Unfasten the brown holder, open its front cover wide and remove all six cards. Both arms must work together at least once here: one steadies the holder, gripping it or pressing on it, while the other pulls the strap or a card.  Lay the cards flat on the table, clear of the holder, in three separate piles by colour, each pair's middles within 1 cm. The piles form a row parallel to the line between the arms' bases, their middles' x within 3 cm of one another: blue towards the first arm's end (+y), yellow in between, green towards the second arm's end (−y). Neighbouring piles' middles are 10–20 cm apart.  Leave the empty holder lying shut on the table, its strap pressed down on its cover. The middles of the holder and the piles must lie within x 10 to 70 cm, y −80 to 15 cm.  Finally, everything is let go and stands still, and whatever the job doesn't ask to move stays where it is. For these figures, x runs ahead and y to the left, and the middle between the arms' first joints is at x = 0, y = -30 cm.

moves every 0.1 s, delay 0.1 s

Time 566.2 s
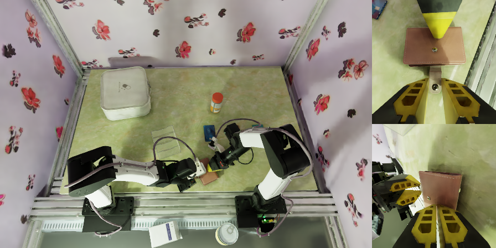C559 R525736332431564466559577525000 L508739324548585523542501409020

R505507503502500495500 L522479509503500491500
R505507503502500495500 L522479510504500490500
R506507503502500495500 L522479510504500490500
R505507503502500495500 L521479509504501490500
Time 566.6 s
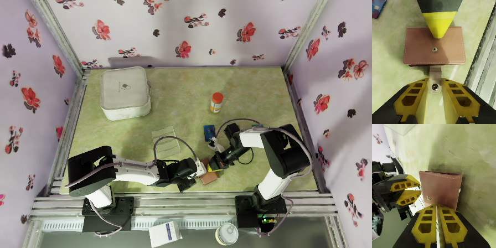C559 R525736332431564466559577526000 L508739324547585523542501409020

R505507503502500495500 L521479509503500490500
R505507503502500496500 L521480509503500490500
R505507503502500496500 L520481508504500490500
R505507503502499496500 L520481508504500489500
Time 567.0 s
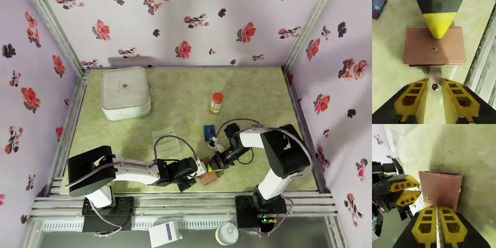C559 R525736332431564466558577525000 L508738324547586522542501409020

R505507502502499495500 L520482508504500489500
R505508502502499495500 L520482508504500489500
R505508502502499495500 L515486505504500489500
R505507502502499495500 L511490503504500489500
R505507502502499495500 L511490503504500489500
R505507502502499495500 L508493502504500489500
R505507502502499496500 L506496501504500490500
R505507502502499496500 L504497500503500491500
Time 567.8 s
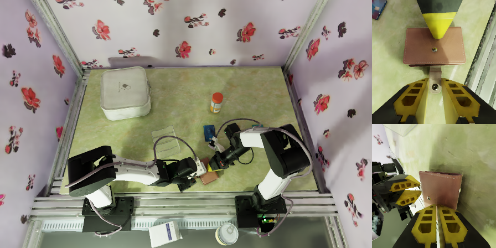C559 R525736332431564466558577525000 L508739325548585523542501409020

R505507502502499496500 L503497500503500492500
R505507502502499495500 L501499499503500493500
R505507502502499495500 L500501498503500493500
R505507502502499495500 L498502497502500494500
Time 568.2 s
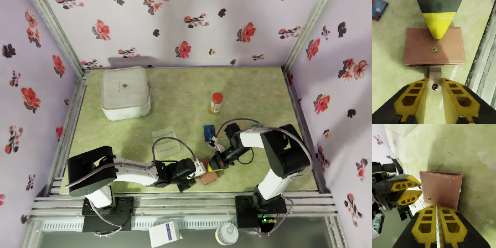C559 R525736332431564466559577525000 L508739325551583524542500409020

R505507502502499495500 L498503497502500495500
R505507502502499495500 L497504497502500496500
R505507502502499495500 L497503497502500496500
R505507502502499496500 L497503497502500497500
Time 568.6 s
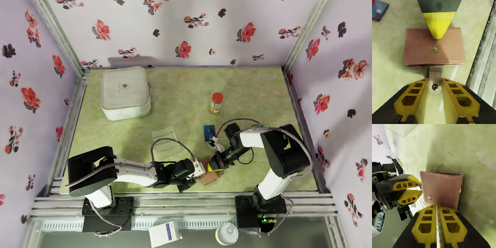C559 R525736332431564466559577525000 L508740325552582524542500409020

R505507502502499496500 L497503497501500497500
R505507502502499495500 L497503497
R505507502502499495500 L497503497
R505507502502499495500 L497503497
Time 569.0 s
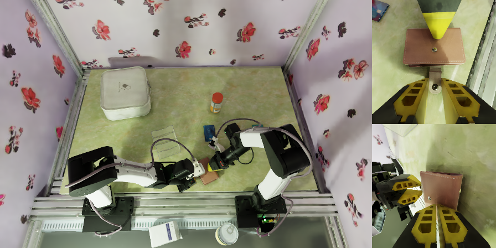C559 R525736332431564466559577525000 L508740325553581525542500409020

R505507502502499495500 L497502497
R505507502502499496500 L497502498
R505507501502499496500 L497501499
R505507501502499495500 L496501499
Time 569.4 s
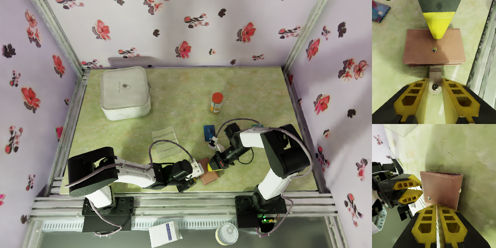C559 R525736332431564466559577526000 L508740325555579525542499409020

R505507502502499495500 L496501499
R505507502502499495500 L497501499
R505507502502499495500 L497501499
R505507501502499496500 L497501499
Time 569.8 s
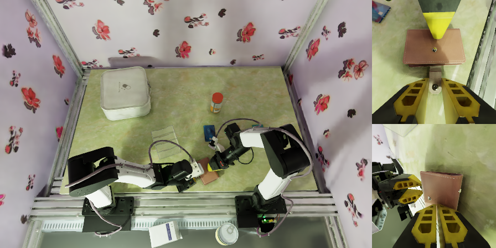C559 R525736332431564466559577526000 L508740325556579526542499409020

R505507501502499496500 L497501499
R505507502502499496500 L497501499
R505507502502499495500 L497501499
R505507501502499495500 L497502499
R505507501502499495500 L497502499
R505507501502499495500 L497502499
R505507502502499495500 L497502500
R505507502502499495500 L497503500
R504507501502499496500 L497503500
R504507501502499496500 L497503499
R505507501502499496500 L497503499
R505507502502499495500 L497503500500500502522
R505507501502499495500 L498502500500500502522
